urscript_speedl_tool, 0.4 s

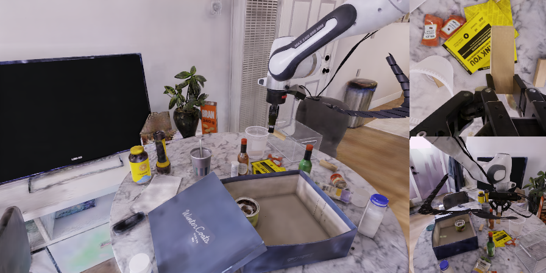R 271 371 806, -2 100 -2, -35 -3 -93, 25. Camera 583, -1 44 90, 100 2 0

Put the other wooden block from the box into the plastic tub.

speedl(in_tool([-0.036, -0.132, -0.013, 0.01, -0.18, -0.05]), a=5)
rq_move(255)
